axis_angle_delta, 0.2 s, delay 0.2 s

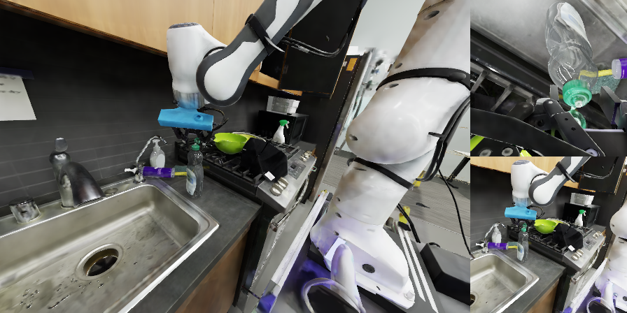R 508 116 189, 24 -29 -93, 77 64 0, 49. Camera 73 444 382, 55 -74 -38, -77 -63 13

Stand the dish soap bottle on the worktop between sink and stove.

position: -0.3 -0.1 0.3; rotation: 0.69 -0.72 -0.04 0.1; gripper: 0.0
